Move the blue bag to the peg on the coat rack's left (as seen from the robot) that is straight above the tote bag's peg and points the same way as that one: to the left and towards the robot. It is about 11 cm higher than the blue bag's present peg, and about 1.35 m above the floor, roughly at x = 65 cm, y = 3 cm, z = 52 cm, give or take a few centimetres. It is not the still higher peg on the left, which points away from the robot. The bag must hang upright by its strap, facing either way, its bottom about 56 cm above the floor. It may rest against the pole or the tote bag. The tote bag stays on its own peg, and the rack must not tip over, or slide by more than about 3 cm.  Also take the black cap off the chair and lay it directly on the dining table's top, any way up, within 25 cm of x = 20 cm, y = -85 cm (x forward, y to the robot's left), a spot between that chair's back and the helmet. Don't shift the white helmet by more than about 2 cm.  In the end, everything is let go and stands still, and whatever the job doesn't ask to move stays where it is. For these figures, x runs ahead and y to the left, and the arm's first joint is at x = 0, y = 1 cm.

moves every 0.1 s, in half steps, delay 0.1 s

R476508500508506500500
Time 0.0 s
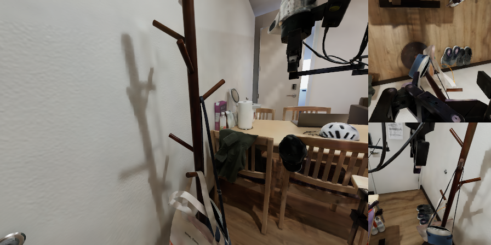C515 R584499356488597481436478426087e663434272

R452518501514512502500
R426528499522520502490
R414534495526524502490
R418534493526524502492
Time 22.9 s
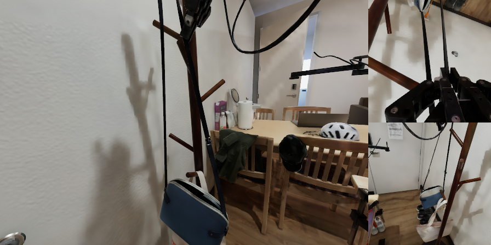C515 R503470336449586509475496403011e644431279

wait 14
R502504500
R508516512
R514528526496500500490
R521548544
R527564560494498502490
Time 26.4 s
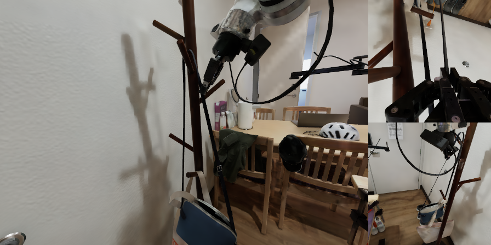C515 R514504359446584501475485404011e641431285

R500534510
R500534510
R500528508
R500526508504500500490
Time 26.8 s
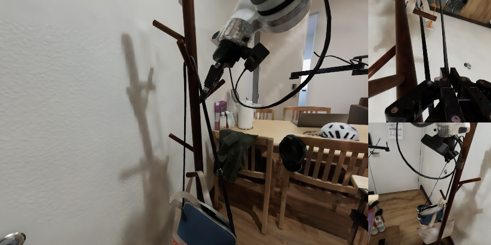C515 R515508361446584501475485405011e640431286

R500524508
R500526508
R502528510
R500528510
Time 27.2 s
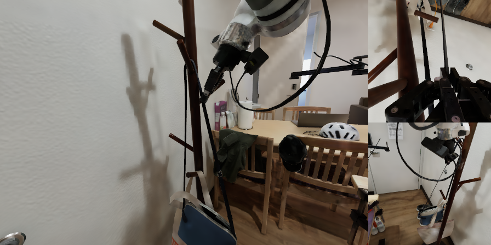C515 R515511362447585501474485405011e639431287

R500522508
R500518506
R500516504
R500516504
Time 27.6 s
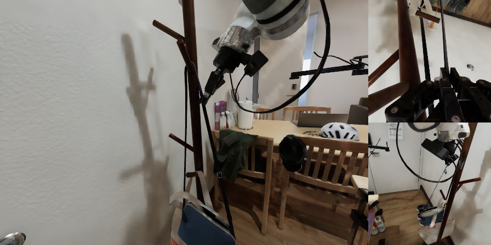C515 R515512362446584502474485405011e639431287

R498514504
R498514502
R498512502
R500512502
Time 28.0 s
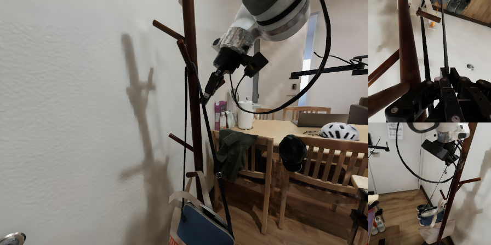C515 R515512363446584502474486404011e639431287

R500510500
R500506500
R500506498
R500504496
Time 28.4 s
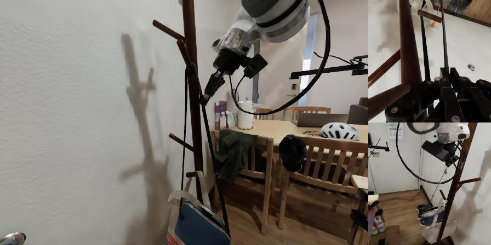C515 R515513363446584503475487404011e638431288

R500504496
R500504496
R502504496498500498520
R502504496498500498520
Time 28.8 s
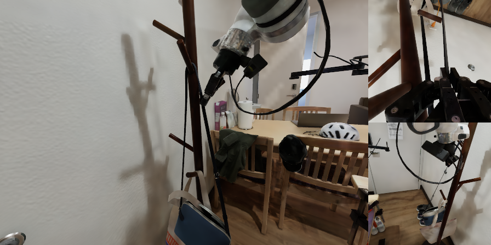C515 R515513363446584503475487404011e638431288

R504504496498500498519
R506500496500500500511
R520492494
R534488490
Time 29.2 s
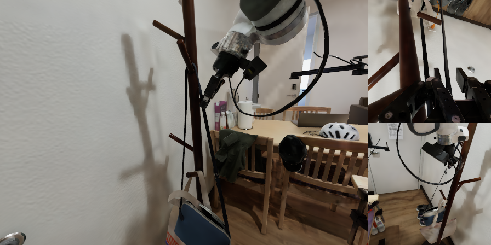C515 R515515363447585502475486404030e638431288

R554490487500502502514
R570492483502502504514
R580496481502502506537
R578498481502502508528
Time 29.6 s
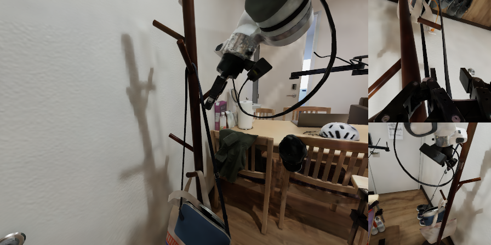C515 R520517362447585502474486404045e641431286

R570498483504504510525
R560496487504504510519
R548494489504502508510
R540492493504502508519
